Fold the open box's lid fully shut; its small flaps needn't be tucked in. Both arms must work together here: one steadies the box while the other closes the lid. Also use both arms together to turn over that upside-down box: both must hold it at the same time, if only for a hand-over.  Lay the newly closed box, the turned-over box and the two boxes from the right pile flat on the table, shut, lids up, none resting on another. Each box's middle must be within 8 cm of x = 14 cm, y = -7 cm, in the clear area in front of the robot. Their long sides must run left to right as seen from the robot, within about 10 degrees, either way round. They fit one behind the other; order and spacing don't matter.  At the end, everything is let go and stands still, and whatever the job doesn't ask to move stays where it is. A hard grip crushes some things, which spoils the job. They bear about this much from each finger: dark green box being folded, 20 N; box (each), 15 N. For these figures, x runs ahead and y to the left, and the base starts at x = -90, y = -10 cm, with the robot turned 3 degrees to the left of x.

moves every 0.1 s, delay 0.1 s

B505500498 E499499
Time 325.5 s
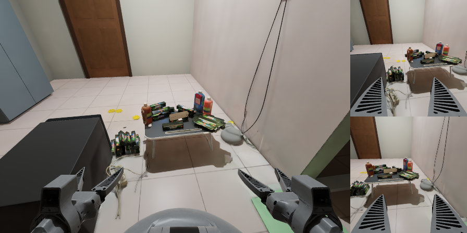C533 R574609330498535594600499502119e554564168 L439607329497534594600502502119e460565166 E500533

B510499497
B515498496
B519498496
B521497495
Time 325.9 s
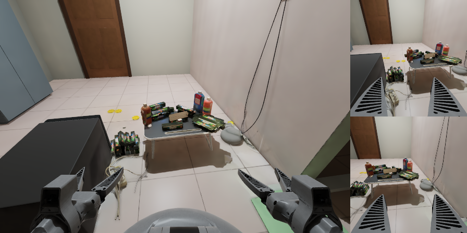C533 R574609331499535594600499502119e554564168 L439607330497534594600502502119e460565167 E500533

B521497495
B521497495
B521497495
B521497495
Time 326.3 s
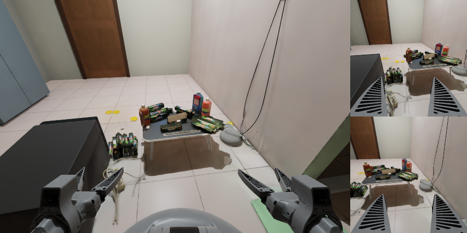C532 R570610336499535594600499501119e548565174 L434607337498534594600502501119e453565174 E500533

B521497494
B522496494
B522496495
B522496495
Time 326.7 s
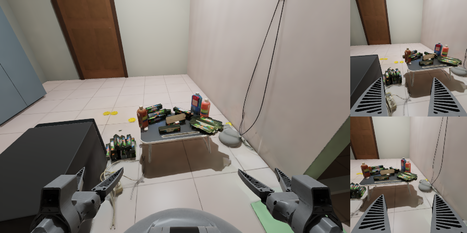C532 R574609334498535594600499503119e555564172 L438606332496534594600502503119e461564170 E500533

B522496495
B522497495
B521497495
B521497495
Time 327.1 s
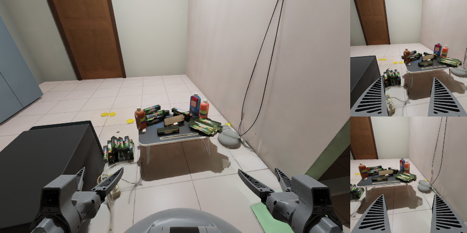C532 R574609331499535594600499501119e553564169 L438606332498534594600502501119e458564169 E500533

B521497495
B521496495
B522496495
B522496495
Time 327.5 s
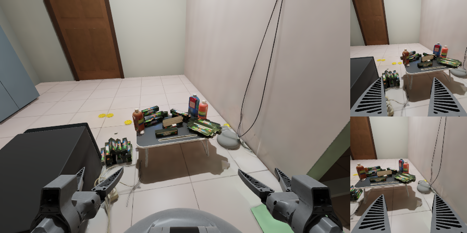C532 R574607331498535594600499502119e554562169 L438605331497534594600502502119e460563168 E500533

B522496494
B522497494
B522497494
B521497495
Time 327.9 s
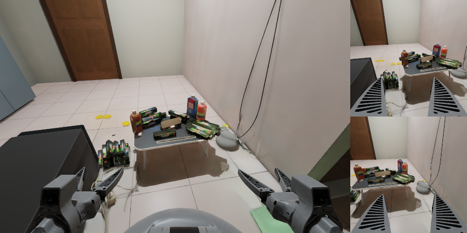C533 R574608328500535594600499500119e551563166 L438606330499534594600502500119e456563167 E500533

B521497495
B521497495
B521496495
B522496495
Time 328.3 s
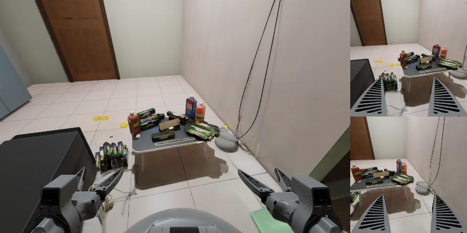C532 R573608333499535594600499502119e553563171 L438606333498534594600502502119e458563170 E500533

B522496495
B522497495
B522497495
B522497494
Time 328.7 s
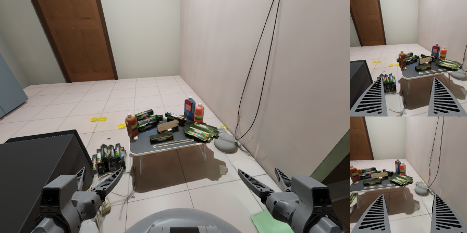C533 R570607327500535594600499500119e547563165 L435605329499534594600502500119e452563166 E500533

B522497494
B521496495
B521496495
B521496495
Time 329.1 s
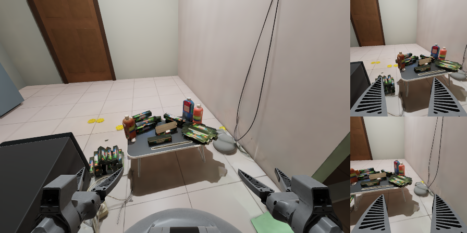C532 R572606329499535594600499502119e551561167 L437603329498534594600502501119e457561166 E500533

B521497495
B522497495
B522497494
B522497494
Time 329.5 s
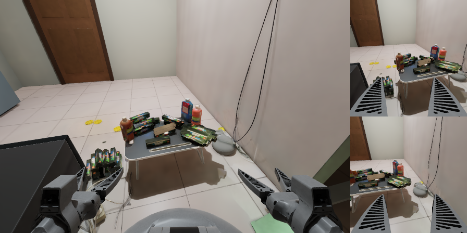C533 R573609331499535594600499502119e552564169 L438606331498534594600502502119e458564168 E500533

B522497495
B522497495
B522496495
B522496495
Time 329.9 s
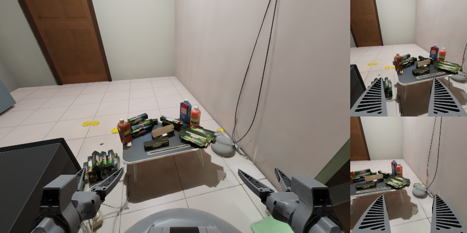C532 R572604331498535594600499502119e552559169 L436602330497534594600502502119e457560167 E500533

B521496495
B521496495
B521497495
B521497495
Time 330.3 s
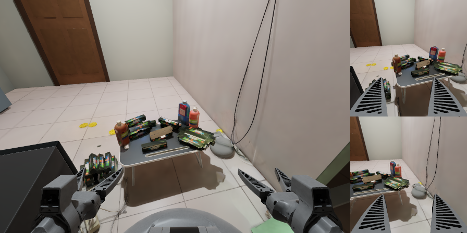C533 R569607330499535594600499502119e549563168 L434605330497534594600502502119e455563167 E500533

B522497494
B522497494
B522497494
B522497495
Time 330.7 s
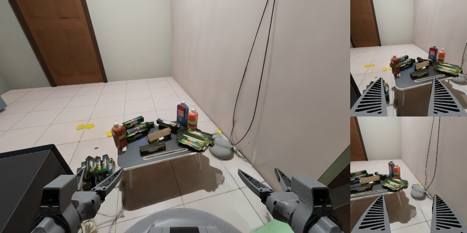C533 R572608333499535594600499502119e552564171 L436606333497534594600502502119e457564170 E500533

B522497495
B522496495
B522496495
B522496495
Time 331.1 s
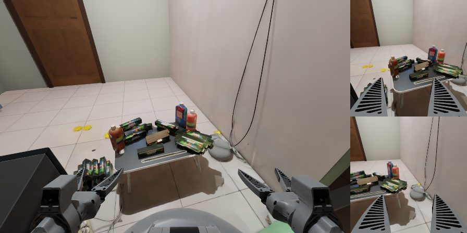C533 R574605328499535594600499502119e553560165 L439603328498534594600502502119e459561165 E500533

B521497494
B521497495
B521497495
B521497495
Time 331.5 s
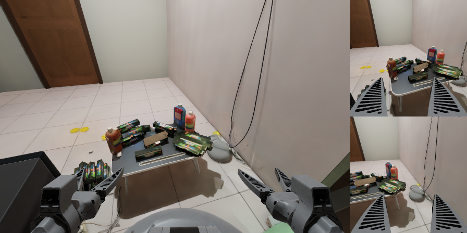C532 R575604332500535594600499501119e553559170 L440601334498534594600502501119e459559170 E500533

B522497495
B522497495
B522497495
B522496494
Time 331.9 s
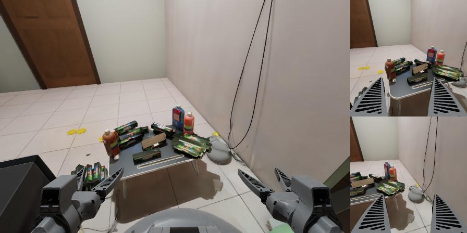C533 R569612333500535594600499501119e547567171 L434609334499534594600502501119e452567171 E500533

B522496494
B522496494
B522497495
B522497495
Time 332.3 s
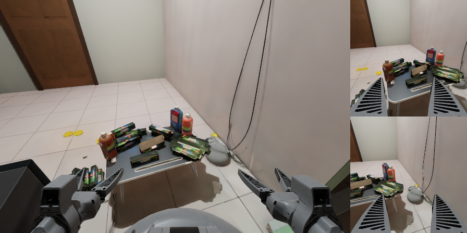C532 R572606333499535594600499502119e551561171 L436604333498534594600502501119e456562170 E500533

B522497495
B521497495
B521497495
B521497495
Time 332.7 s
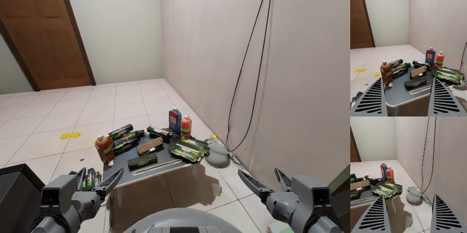C533 R574609332499535594600499502119e553564170 L439607332498534594600502502119e459564169 E500533

B521497495
B522497495
B522496494
B522496494
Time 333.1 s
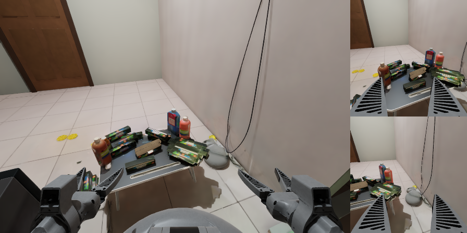C533 R572614331499535594600499501119e551569169 L436611331498534594600502501119e456569168 E500533

B522496495
B522497495
B522497495
B522497495
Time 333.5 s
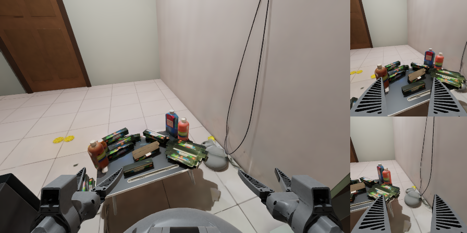C533 R573609331499535594600499501119e552565169 L438607332498534594600502501119e457565169 E500533

B522497495
B522497494
B521497494
B521497495
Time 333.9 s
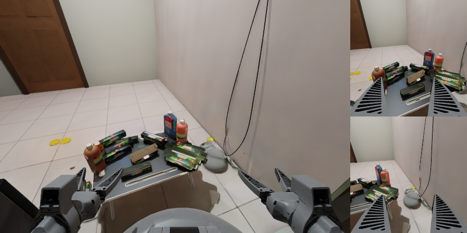C532 R572608331499535594600499502119e551563168 L436606330497534594600502502119e457563167 E500533

B521497495
B522497495
B522497495
B522496495
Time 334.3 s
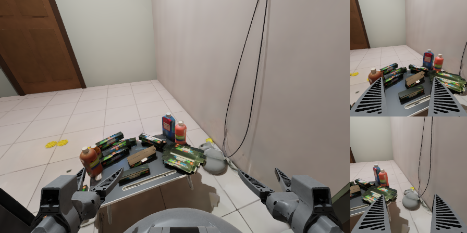C533 R574610331499535594600499502119e554565168 L439608330497534594600502502119e460565167 E500533

B522496495
B522496494
B522497494
B522497494
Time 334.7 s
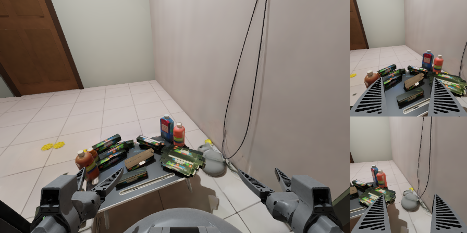C533 R572611330500535594600499500119e549566168 L436608332499534594600502500119e454566169 E500533

B522497495
B522497495
B521497495
B521497495
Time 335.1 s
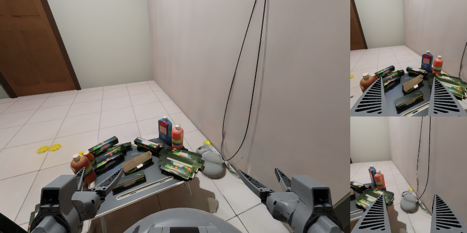C533 R573609331500535594600499500119e551564169 L438607333499534594600502500119e456565170 E500533

B521497495
B522497495
B522497494
B522497495
